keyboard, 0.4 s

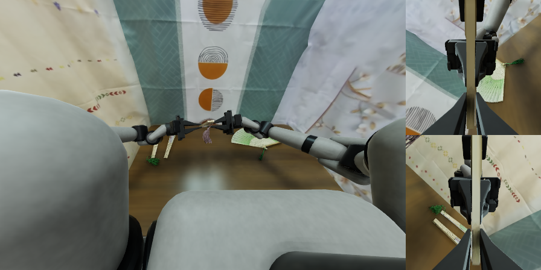R 31 319 371, -99 1 -15, -11 -71 70, 9. L -16 321 365, 99 0 15, 11 71 -70, 10. Base. Camera 533, 0 72 70, 100 0 0

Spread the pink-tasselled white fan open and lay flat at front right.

R> d3 f5 s6 k4 x9 L> d1 r9 w6 i4 x10
